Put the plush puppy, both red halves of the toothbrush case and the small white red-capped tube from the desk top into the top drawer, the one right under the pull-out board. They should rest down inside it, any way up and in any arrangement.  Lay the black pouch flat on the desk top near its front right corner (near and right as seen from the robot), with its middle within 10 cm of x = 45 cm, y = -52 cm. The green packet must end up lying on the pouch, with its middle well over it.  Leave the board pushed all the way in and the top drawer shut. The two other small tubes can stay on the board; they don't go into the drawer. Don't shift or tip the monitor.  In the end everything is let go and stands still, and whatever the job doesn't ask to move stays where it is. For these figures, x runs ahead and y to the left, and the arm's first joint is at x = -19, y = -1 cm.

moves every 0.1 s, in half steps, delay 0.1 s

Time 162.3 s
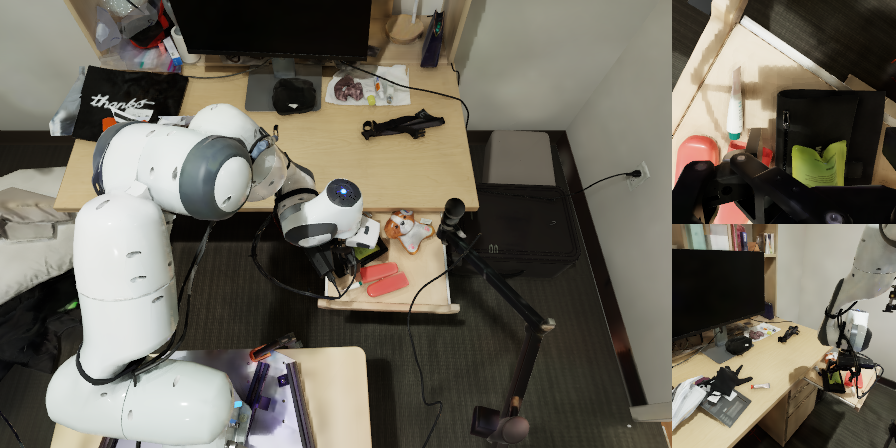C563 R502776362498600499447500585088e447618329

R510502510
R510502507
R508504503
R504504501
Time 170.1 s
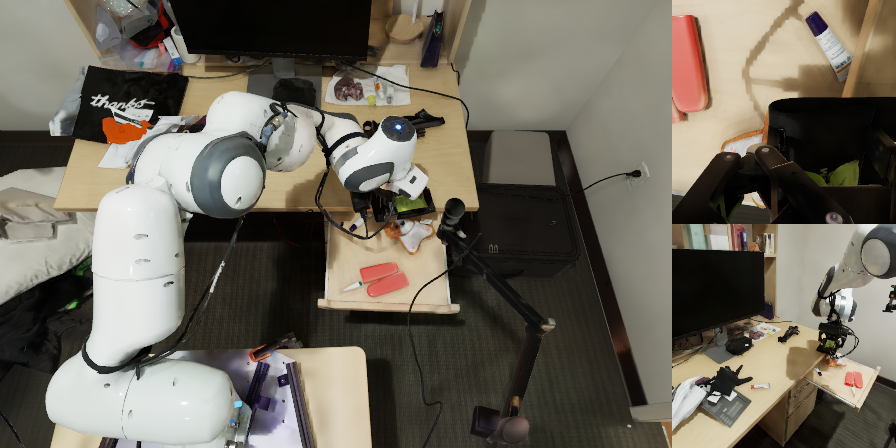C563 R533760394501600502481498598064e452630335

R549508570494500501490
R553510573494500501490
R553514578494500501490
R554512584494500501490
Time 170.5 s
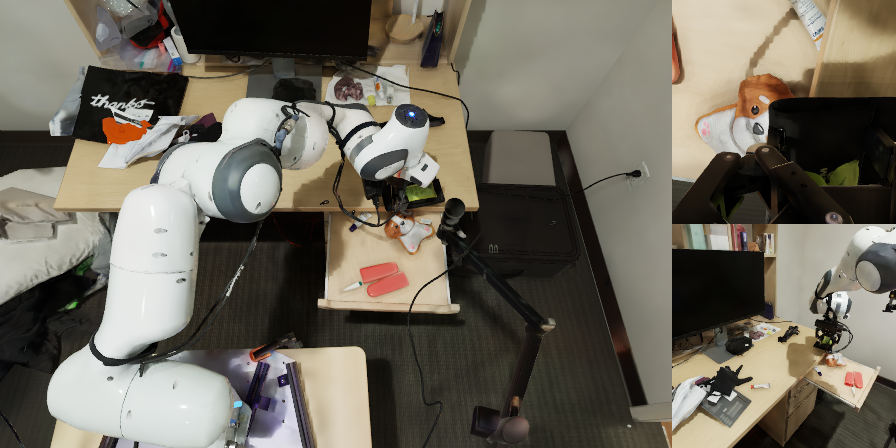C563 R541760403501600502482498598064e457639337

R545512572
R539518565
R532522557
R526524555
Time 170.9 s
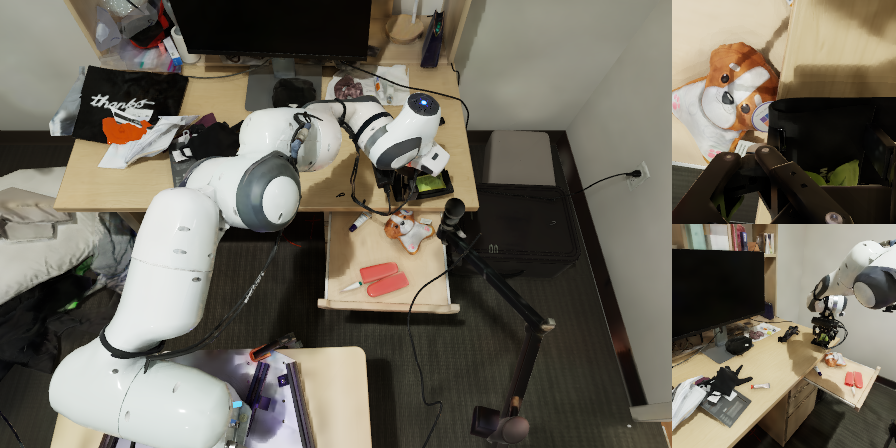C563 R547762411501600502482499598064e463648338

R517518543
R507520533
R501522526
R497520520
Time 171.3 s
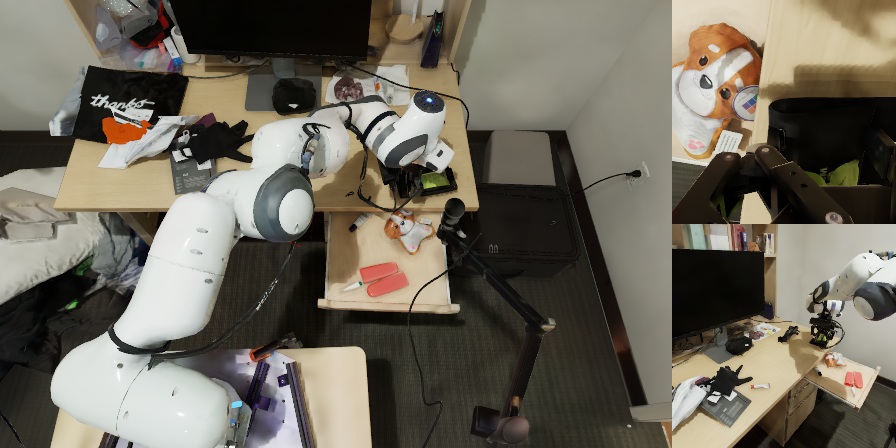C563 R550765414501600501482499598064e467656337

R494520518
R495518516
R493518515
R493516515
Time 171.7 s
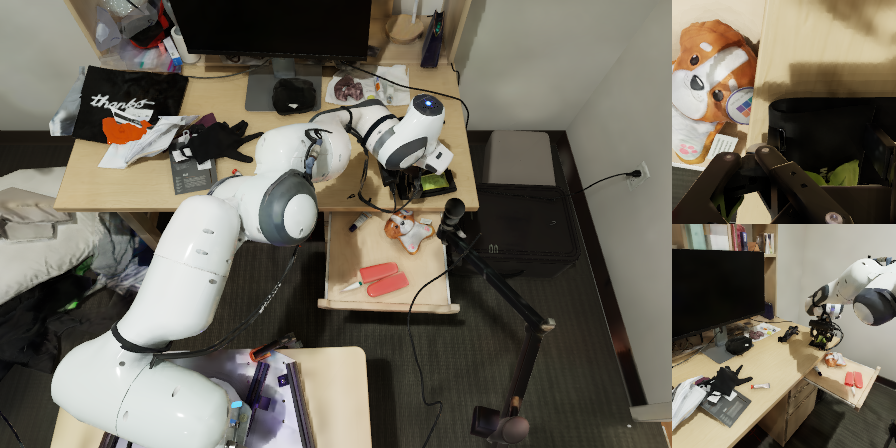C563 R551769414501600501482499598064e468659337

R493510515
R492506514
R490504513
R489504512
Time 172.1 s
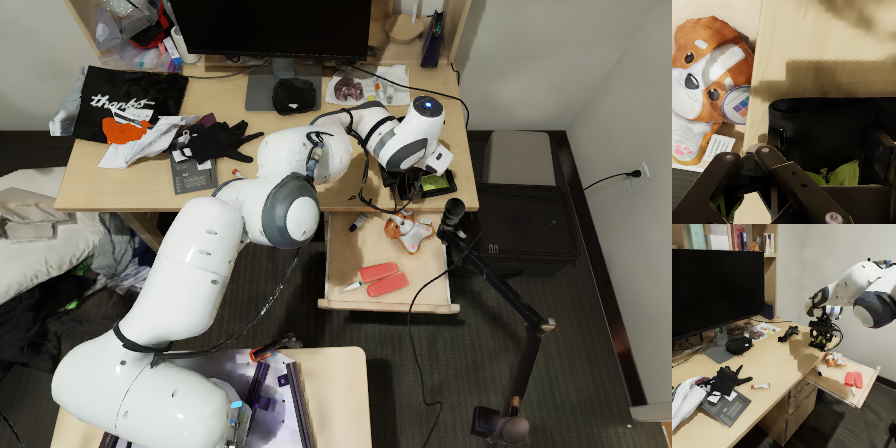C563 R551769415501600501482499598064e469661337

R489502512
R489502512
R489502512
R492502511
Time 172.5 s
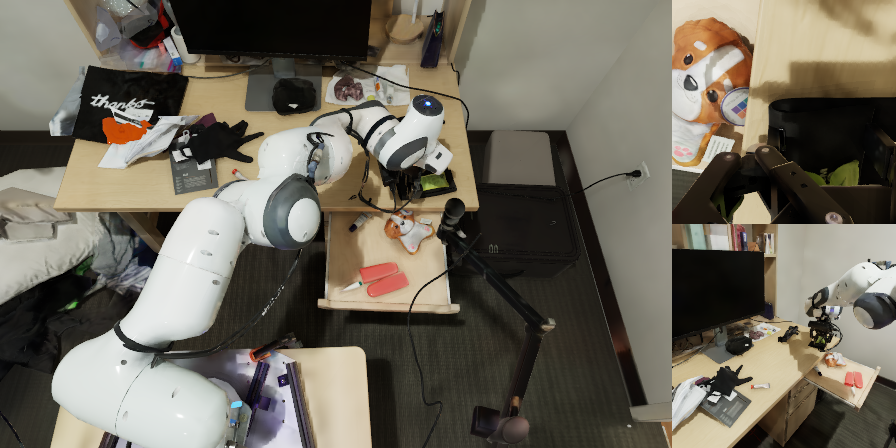C563 R550770415501600500482500598064e469662337

R494502508
R498502503
hold
hold
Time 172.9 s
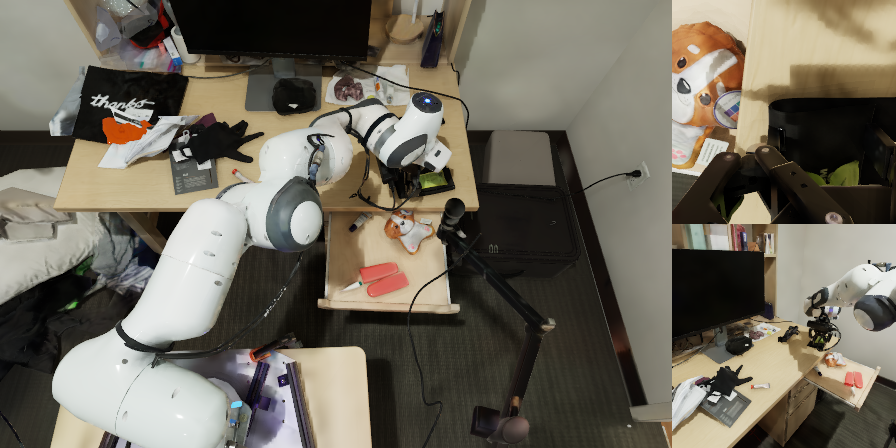C563 R550770417500600500481500598064e470663336

hold
hold
R498500499500500500524
R498500499500500500524
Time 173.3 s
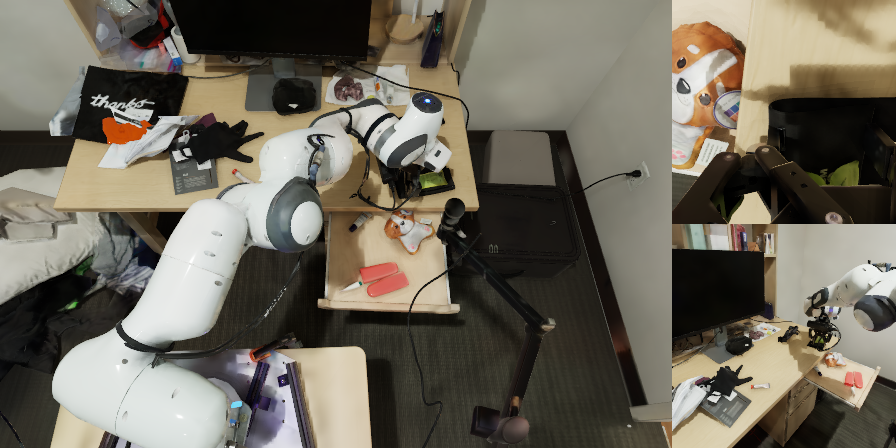C563 R550770417500600500481500598064e470663336

R500500497500500500524
R501498498500500500517
R504494501500500500507
R504492501
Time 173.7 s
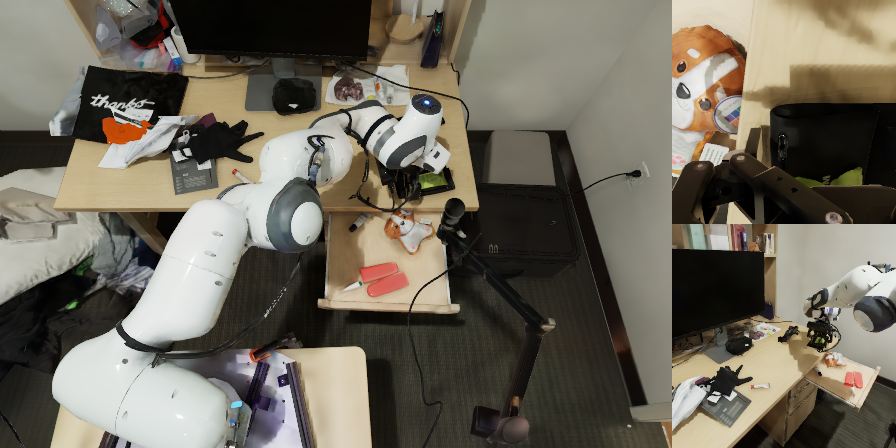C563 R549771416500600499481501598088e470664336

R503490502
R503492502
R502492501
R500494500
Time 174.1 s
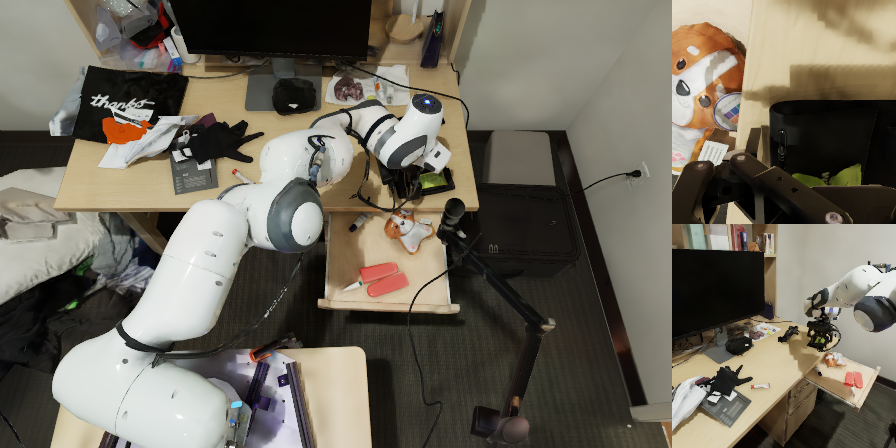C563 R550770417500600500481500598088e470664336

hold
hold
R498472496
R498444493
R498442483503510500500
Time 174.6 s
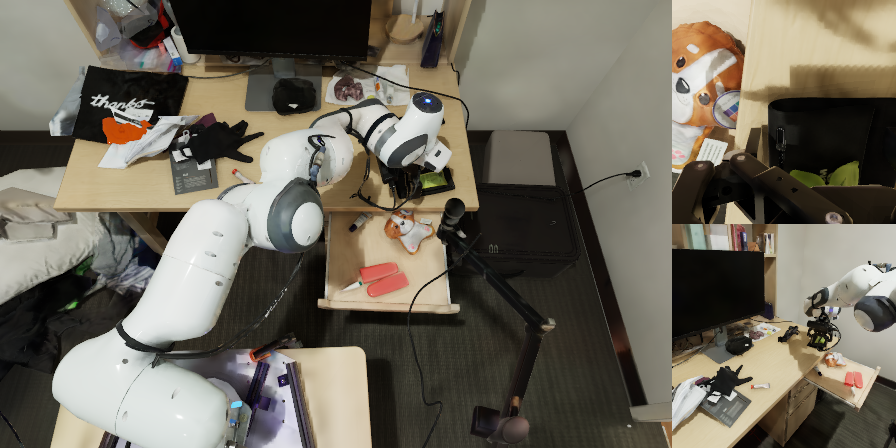C563 R550768417500600500481500598088e470662336

R496450472506518499500
R490472457508532499500
R486490449514544495500
R484502445518552493500
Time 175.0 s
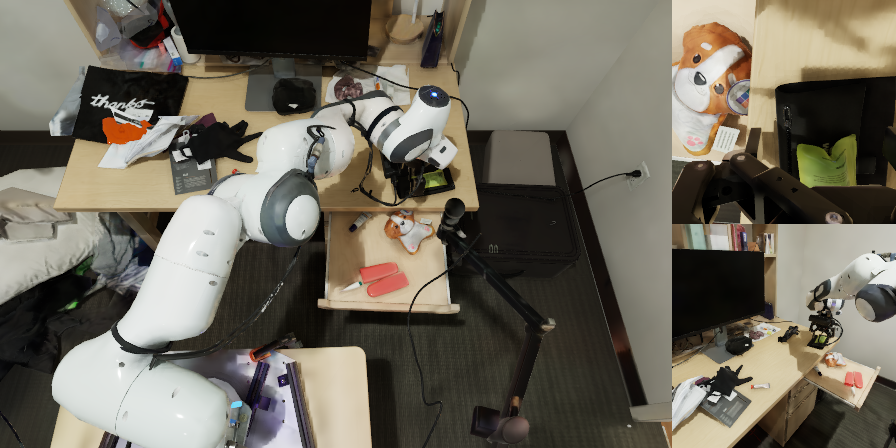C563 R551762414500600503492497600088e468654337

R483506437518556493500
R482506428518556493500
R481504423518558493500
R483504414519558492500
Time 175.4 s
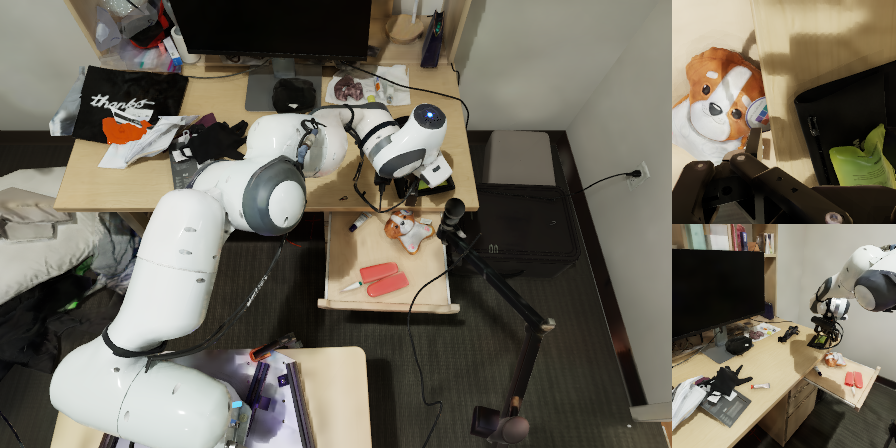C563 R551764408504599511518489598088e463647338

R483504409519558492500
R483506407517556491500
R484504412516550492500
R484504422513544492500
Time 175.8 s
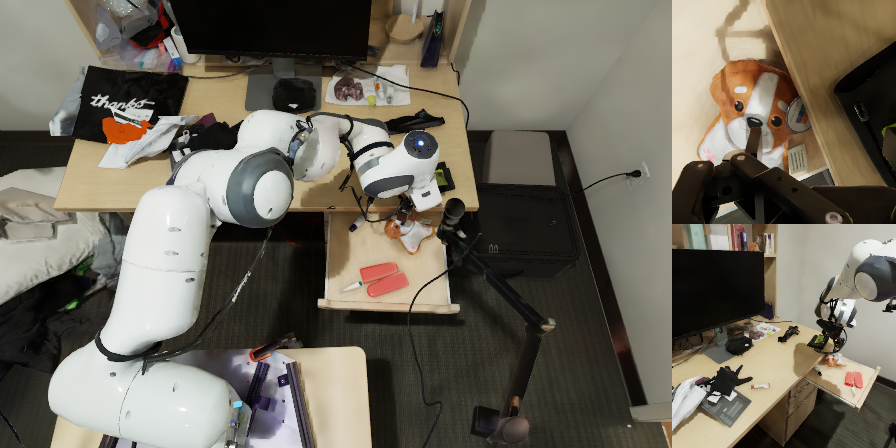C563 R551767398510598517542480588088e459641337

R485500433512536494500
R487498445509530494500
R489496452509524494500
R490496457506522495500
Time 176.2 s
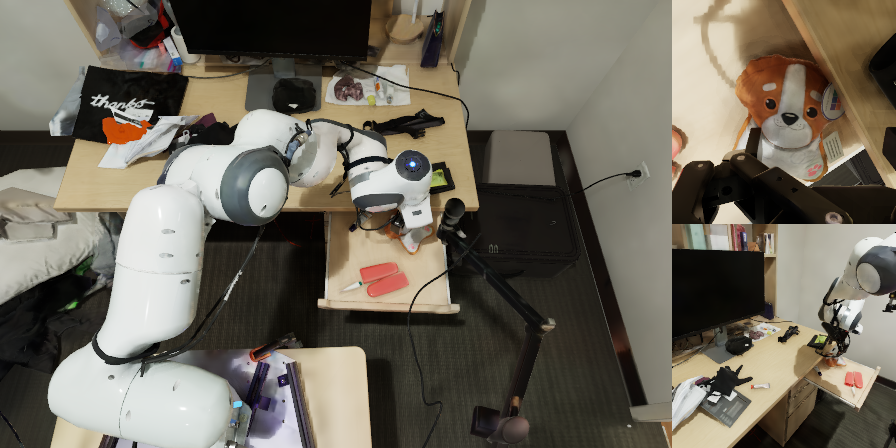C563 R550768391514597520554476581088e457637337

R493496460506520495500
R495496461505518494500
R495496461505518494500
R495496464505516494500
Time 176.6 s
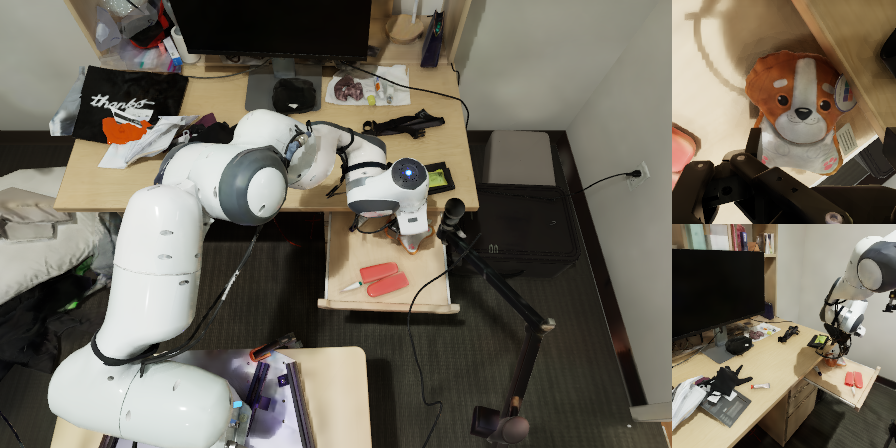C563 R549769388515597521559474576088e457636336

R496494469505514494500
R498494473504510495500
R498492476502508494500
R500492477502506494500
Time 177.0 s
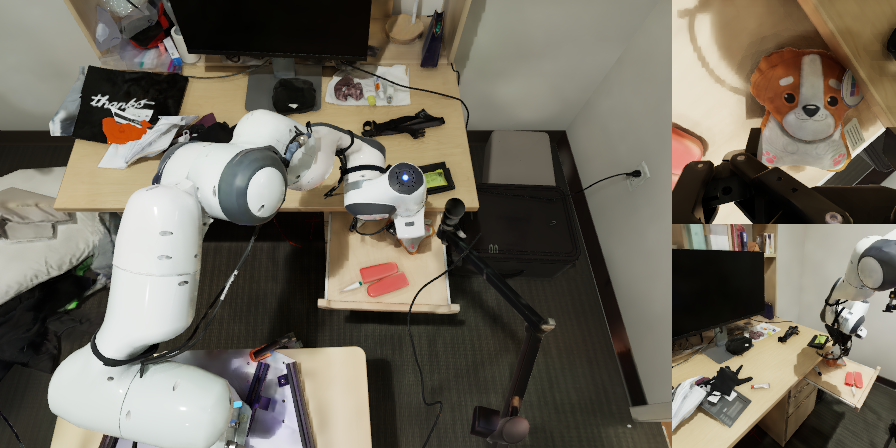C563 R549769387516596521561473574088e457636336

R500492477502506494500
R499492479501506496500
R497494480
R498494486
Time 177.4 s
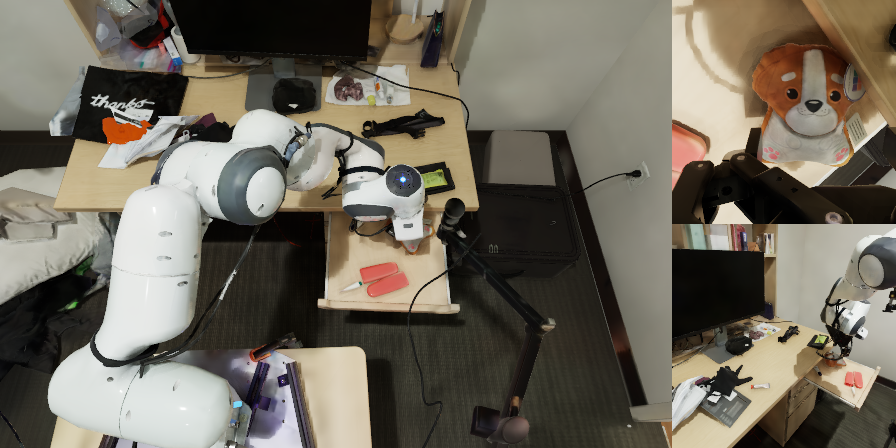C563 R549769386518596521563472573088e457635336

R499496494
R500498497
hold
hold
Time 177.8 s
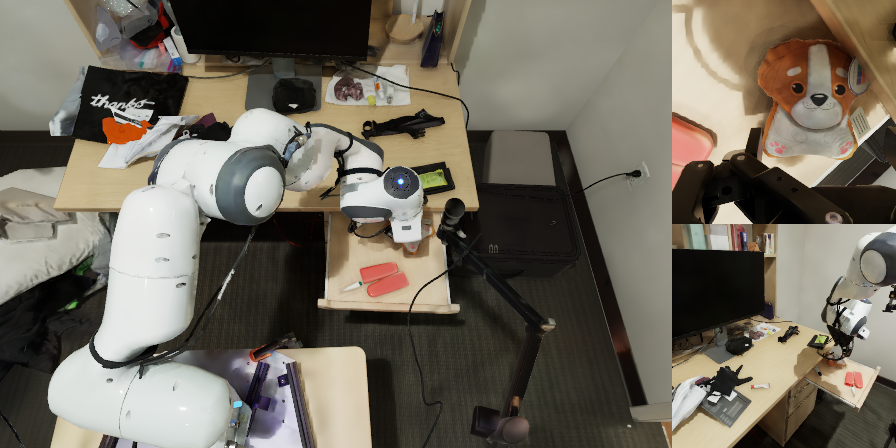C563 R548768384519596521563472572088e456633335

hold
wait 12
R507528508
R513550512499500502500
R516564515
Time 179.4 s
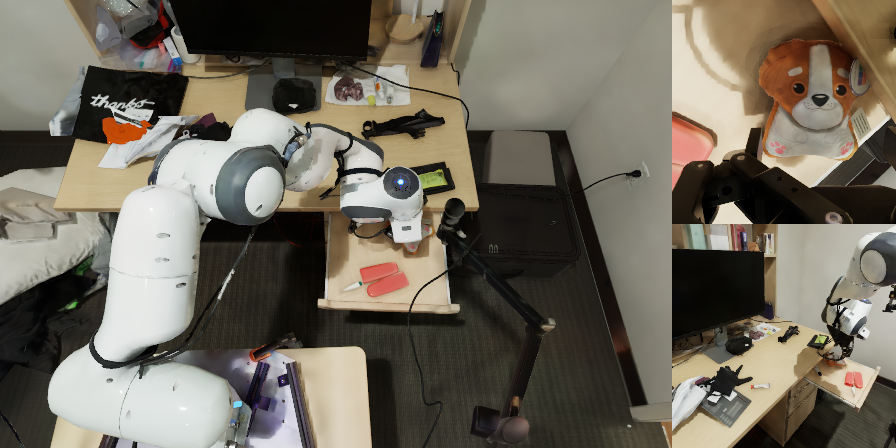C563 R548769384518596521563472572088e457634336

R518556513
R519552515499500502500
R517544518
R515538519
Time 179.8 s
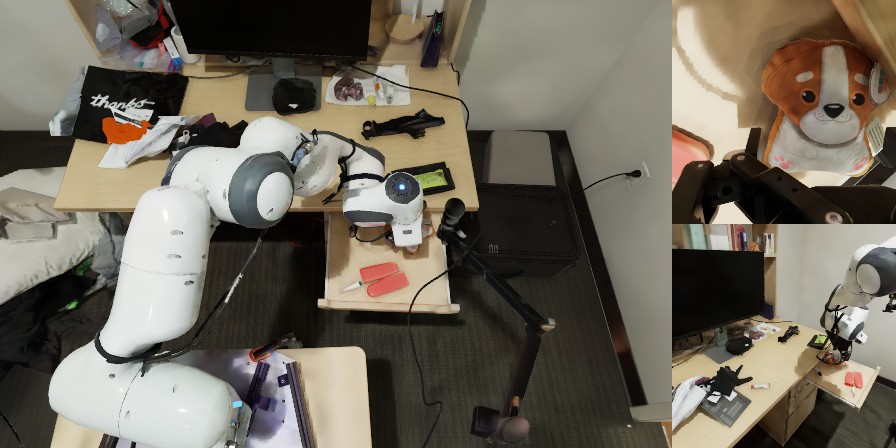C563 R550777385518596520562473573088e459641337

R512536517499500502500
R511532516
R509528514
R508526513
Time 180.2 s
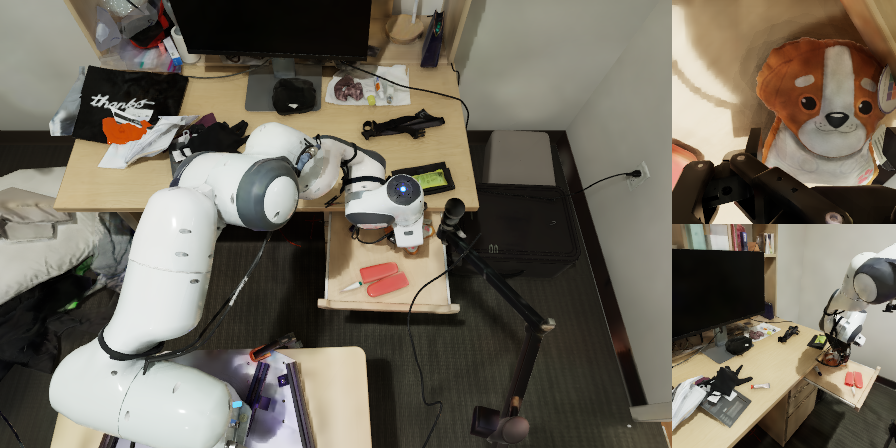C563 R551781386518596520562473574088e460645338

R508526513
R506524512499504504500
R506518512499504504500
R503514510
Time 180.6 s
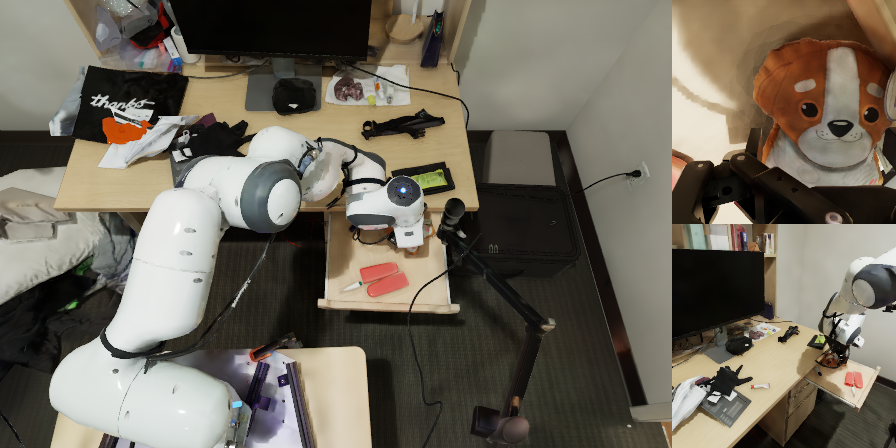C563 R552783387518596519562473574088e461647338

R501510508
R501506506
R501506506
R501504506
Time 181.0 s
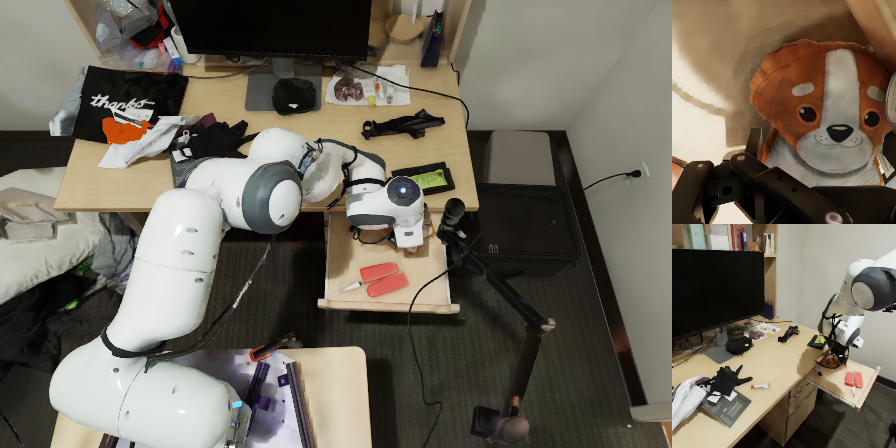C563 R552784388518596520562473574088e461649339

R502504504
R502504501
hold
hold
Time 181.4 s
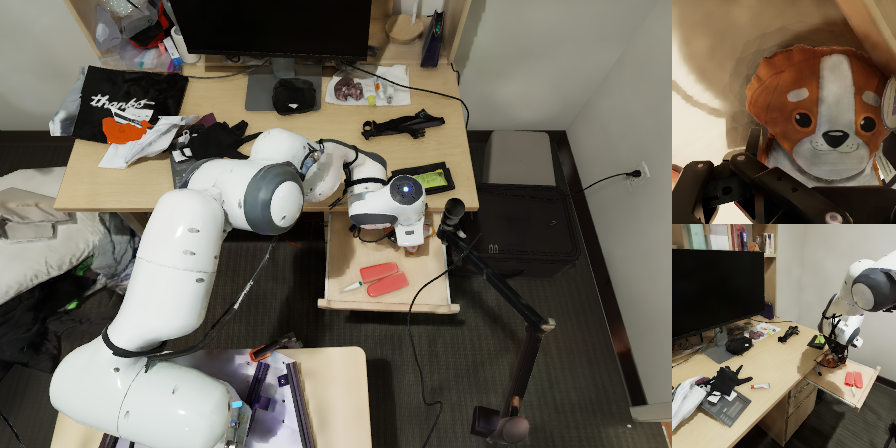C563 R552785388517597520563474573088e462649339

hold
hold
hold
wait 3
R498498499500500500460
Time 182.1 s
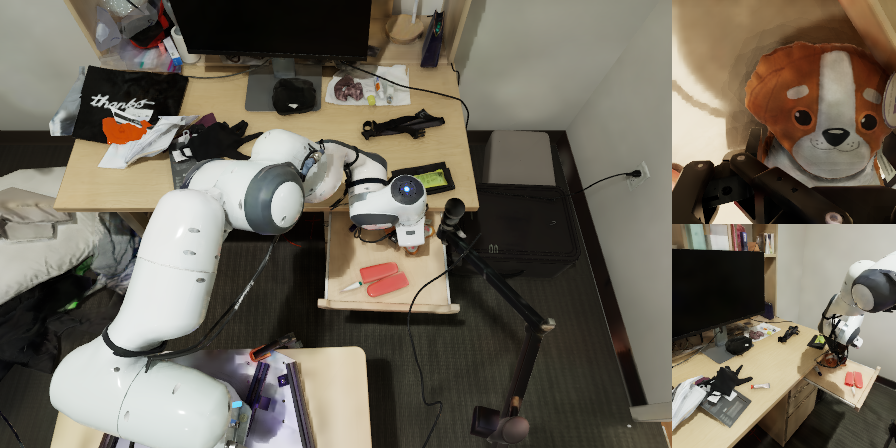C563 R552785388517597519563475573088e462650339

R498498499500500500460
R498498499500500500460
R498498499500500500460
R498500499500500500460
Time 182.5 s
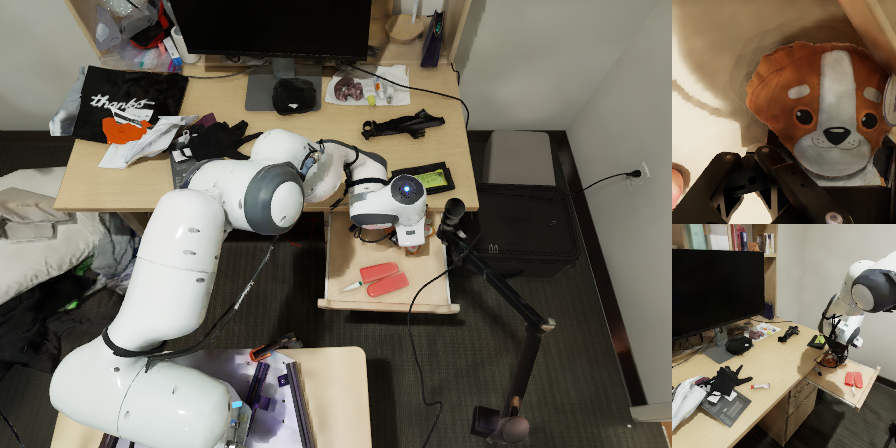C563 R552785388517597519563475573063e462650339

R498500499500500500460
R498500499500500500460
R498500499500500500460
hold
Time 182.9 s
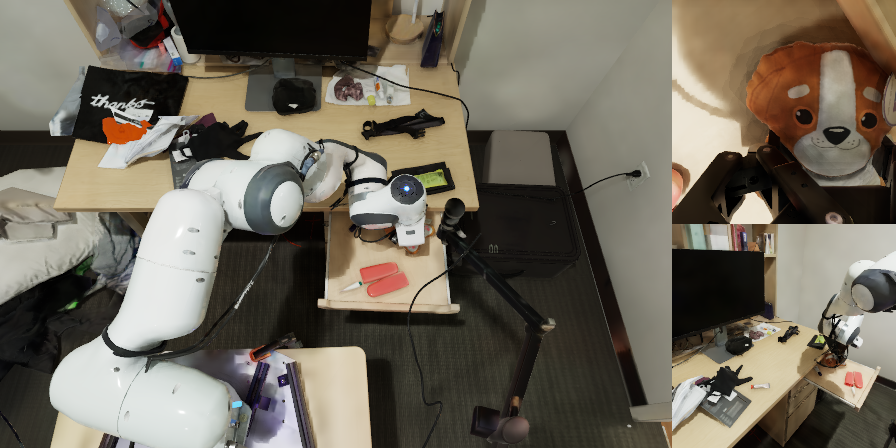C563 R552785388517597519563475573063e462649338

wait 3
R493484472
R490468444
R465456433500498500490
R440444434502496501490
R424440445503494500490
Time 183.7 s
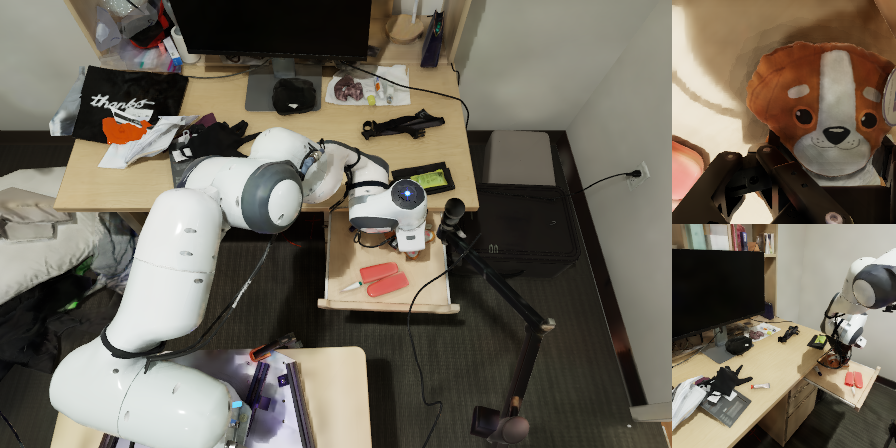C563 R551783381516597518564476574063e461644338

R406436458504492498490
R397436467504492498490
R394436467502492497490
R419446474502494497490
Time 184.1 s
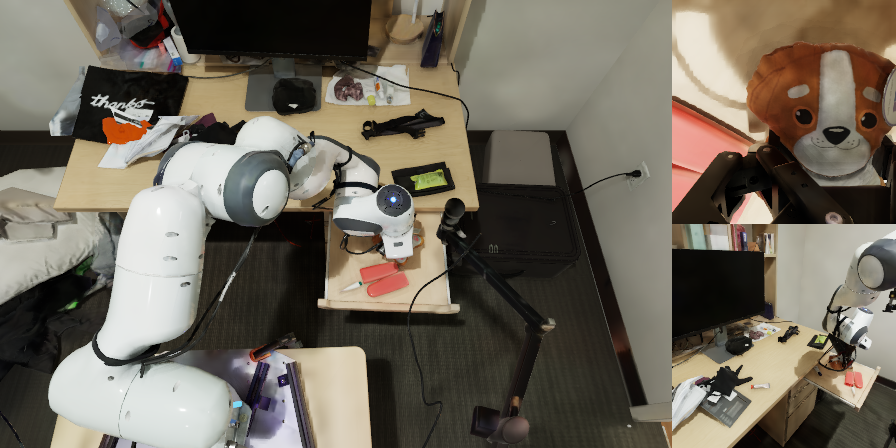C563 R541778377515597518562476575063e457635336

R425448480502482497490
R428448488502472497490
R432448496502460497490
R435448503504452498490
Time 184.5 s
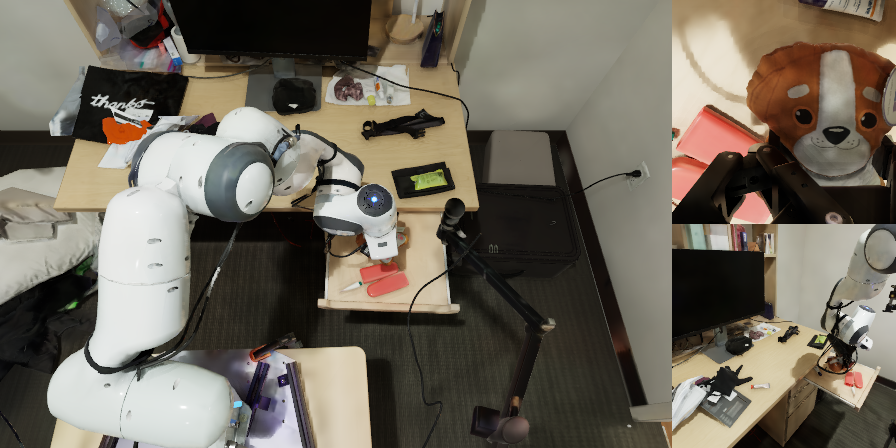C563 R530773375513597519555477580063e453627333

R440448510505448496490
R442450514505446496490
R443452519504446498490
R443454525504444498490
